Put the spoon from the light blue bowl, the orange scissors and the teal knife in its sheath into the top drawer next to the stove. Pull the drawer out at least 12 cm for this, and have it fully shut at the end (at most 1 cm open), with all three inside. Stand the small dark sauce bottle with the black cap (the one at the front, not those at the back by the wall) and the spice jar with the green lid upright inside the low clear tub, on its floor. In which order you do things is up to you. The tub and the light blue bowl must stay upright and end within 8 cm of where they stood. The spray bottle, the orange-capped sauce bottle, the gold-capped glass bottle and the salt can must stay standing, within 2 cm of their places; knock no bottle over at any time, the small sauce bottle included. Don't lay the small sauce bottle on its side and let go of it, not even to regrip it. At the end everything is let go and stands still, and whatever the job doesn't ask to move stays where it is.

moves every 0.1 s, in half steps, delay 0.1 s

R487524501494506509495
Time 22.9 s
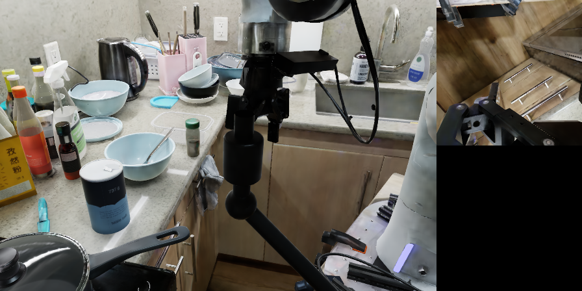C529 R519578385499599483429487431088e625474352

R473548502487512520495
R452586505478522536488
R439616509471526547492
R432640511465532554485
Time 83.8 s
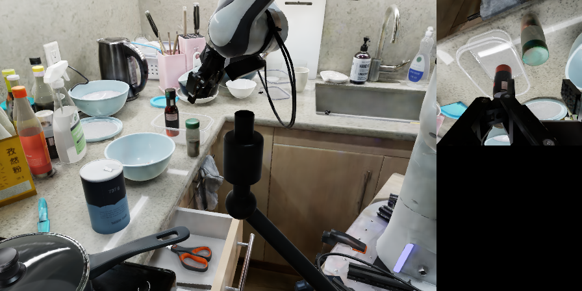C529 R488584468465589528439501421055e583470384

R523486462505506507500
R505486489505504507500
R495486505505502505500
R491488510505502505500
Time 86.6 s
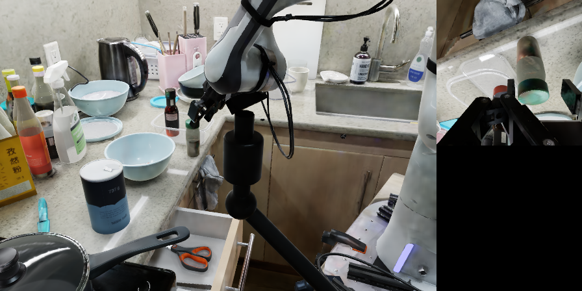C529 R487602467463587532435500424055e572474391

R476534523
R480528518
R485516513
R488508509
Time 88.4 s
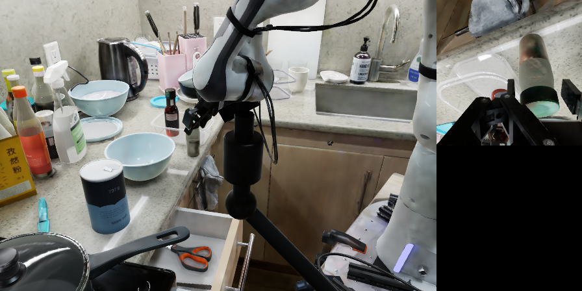C529 R483608471462587532436501423055e567478397

R498502502498500500460
R498502500498500500460
R500502498498500500460
R500502498498500500460
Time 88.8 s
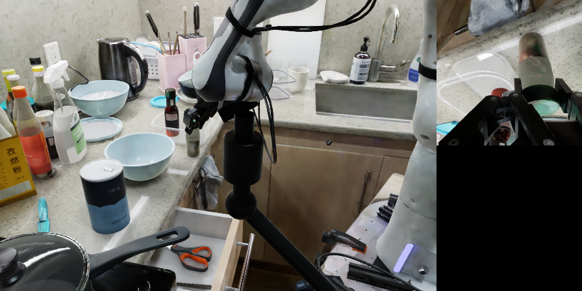C529 R483608471462587532436501423041e566479398

R500502498498500500460
R500502498498500500460
hold
hold
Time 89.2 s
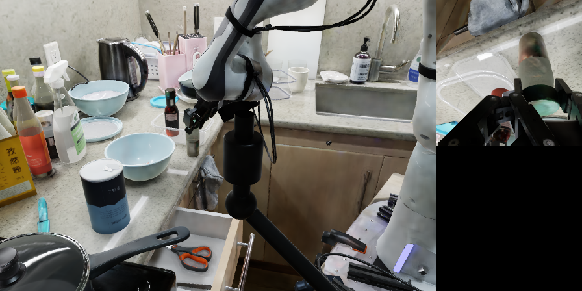C529 R483608471462587532436501423041e566479398

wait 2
R501482488
R501462478
R501430476
R503400476
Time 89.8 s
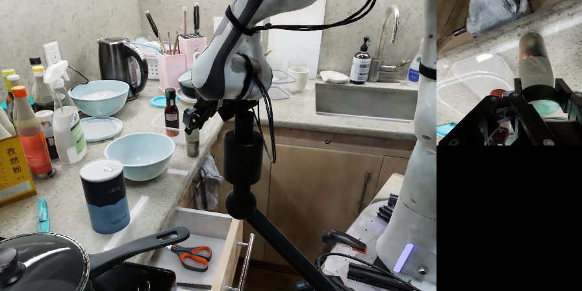C529 R483607470463588531437501422041e567478396

R505366495
R510346509
R514350548501502504490
R512362583
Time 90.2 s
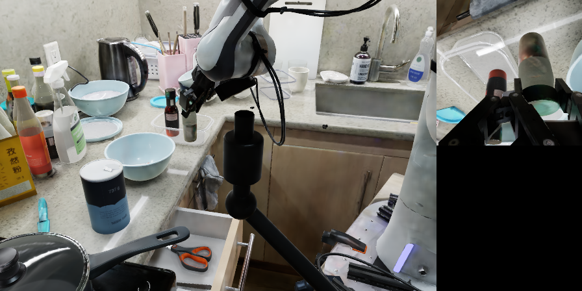C529 R481592471463588531438501421041e573474389

R505408616502498502490
R497452639502492500490
R493504630504492501490
R488540618504492501490
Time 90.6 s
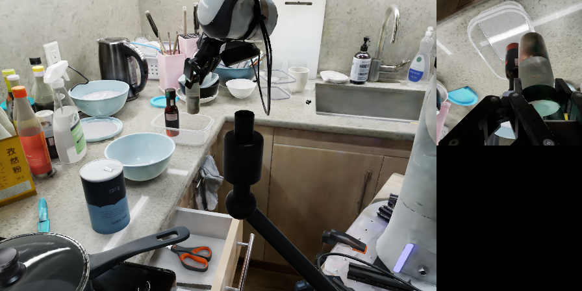C529 R483578485461587529439499421041e577472389

R484544580504496499490
R481528547
R480504524
R484486515
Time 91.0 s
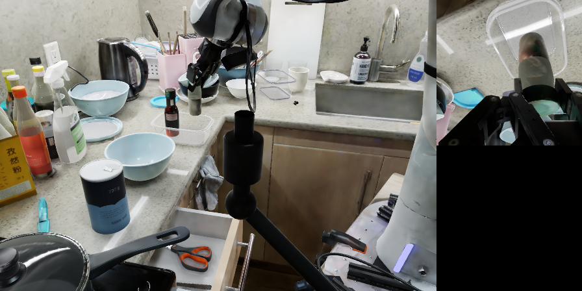C529 R483585496462588528441500419041e570477396

R491480512
R495480511
R498486508
R501490504
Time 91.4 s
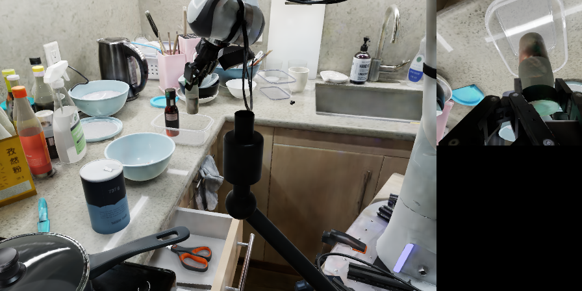C529 R481584497461587529441500419041e568477396

R503494503
R504496501
R504498499
hold
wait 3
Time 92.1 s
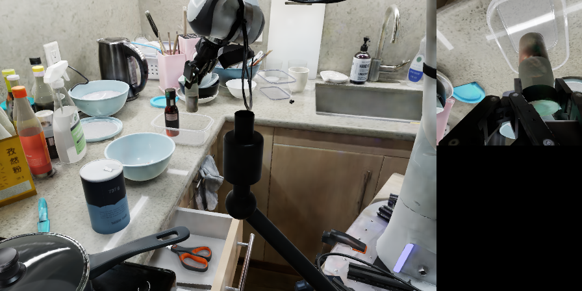C529 R481583498460587530441501419041e569477396

R503500497
R503502497
R503502497
hold
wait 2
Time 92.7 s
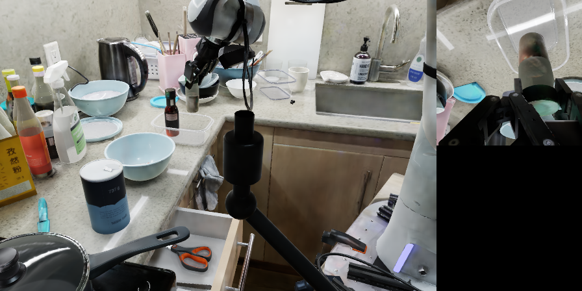C529 R482583498461587530441501419041e569477396

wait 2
R498526500
R498554500
R498588502
R493614505
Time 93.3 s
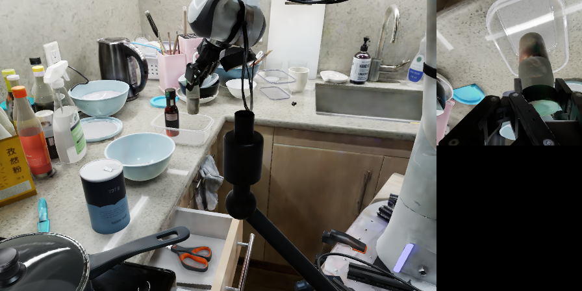C529 R482586497460587530441500419041e568478397

R491616510
R493608515
R490582516
R487558520
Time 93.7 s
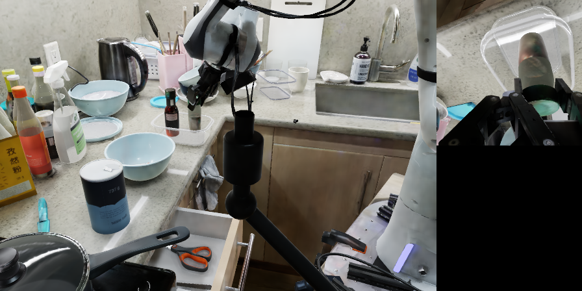C529 R483601495461587530441501419041e563482401

R483532519
R481516518
R482508516
R482506516
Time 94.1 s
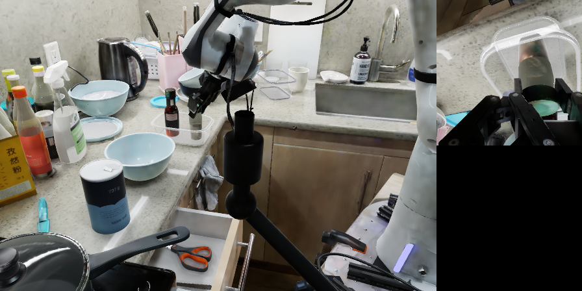C529 R484606496462587530441502419041e561484404

R484508515
R484510515
R487510513500500502520
R491510510500500502520
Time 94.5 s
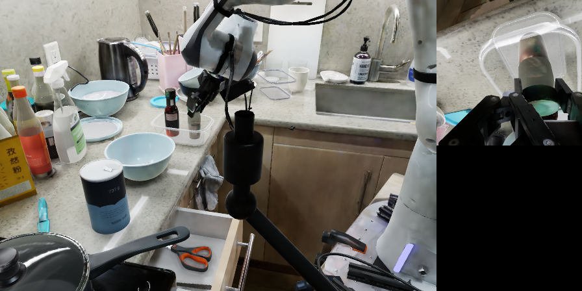C529 R482606497461587530441501419041e561485405

R494506507500500500520
R498504502500500500514
R501502496500500500505
R503502495
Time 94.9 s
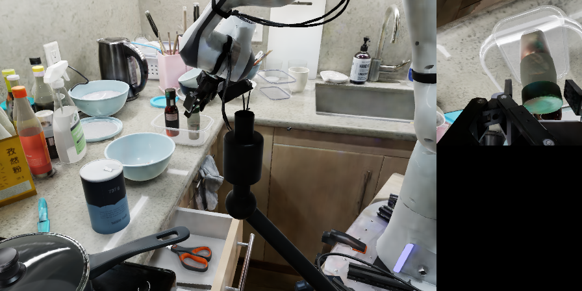C529 R481607498460587530441501419061e560486406

R503502495
R505502497
R505502497
R505502497
R505500497
R505500497
R503500497
R503500497
hold
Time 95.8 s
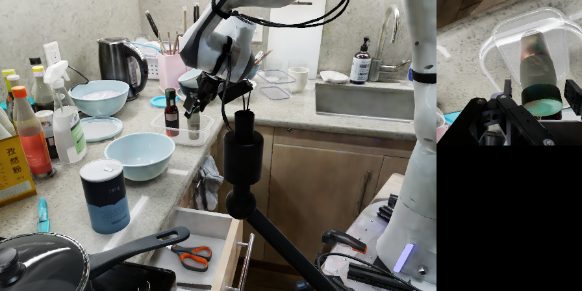C529 R481607498460587530441501419062e560486407

hold
hold
R500496498
R500496498
R500496498
R500496498
R500496498
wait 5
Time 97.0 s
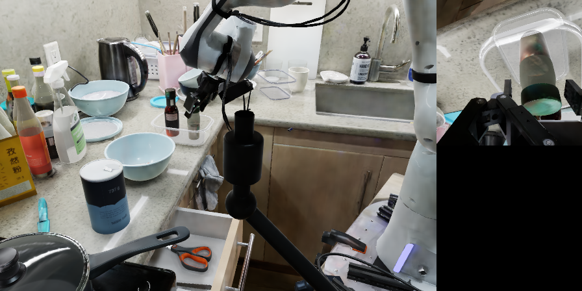C529 R482607498460587530441501419062e561485406

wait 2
R508478494
R515454487
R521420470498500500500
R523394454497502497500
R481404420489508495500
R441424390481514492500
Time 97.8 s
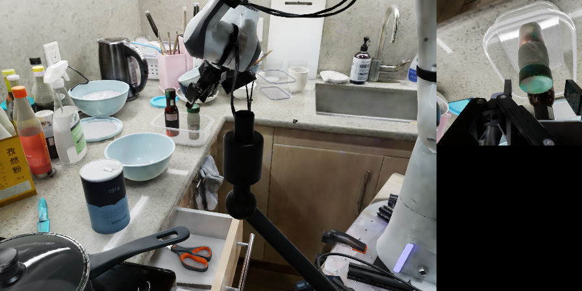C529 R483596495460586531442502419062e564481400

R402456371477520491500
R382480371478524489500
R375494382480526487494
R370494395481526485494
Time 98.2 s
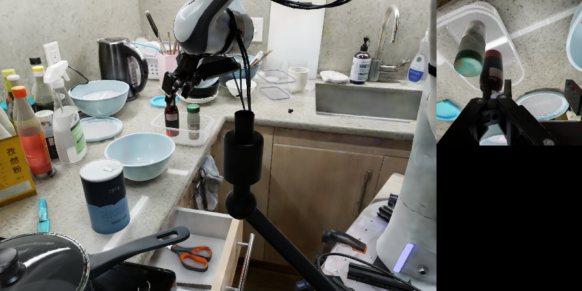C529 R468588474464590524437495423061e566476390

R367494406483526484494
R364498414483526484500
R362504411486528482500
R363512409486528482500
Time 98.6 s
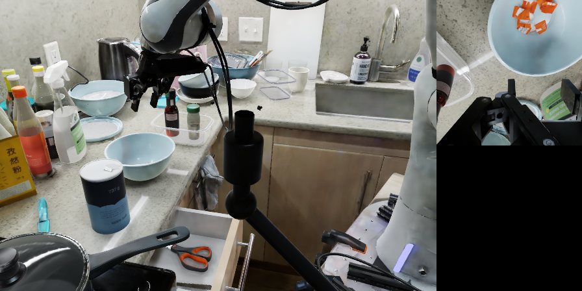C529 R450585454471595515430490430054e560479386

R364520402487528483500
R368526394487526483500
R377536384487526483500
R382544377487526483500
